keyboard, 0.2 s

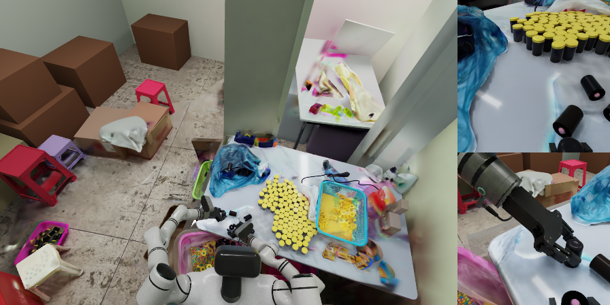R 59 1290 477, -51 64 58, 75 0 66, 42. L 7 1295 566, 71 64 30, 39 -1 -92, 33. Camera 1328, 2 78 63, 100 -3 0

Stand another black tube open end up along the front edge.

R> d7 r14 s6 k1 q1 j2 z8 L> d1 r5 s1 x33
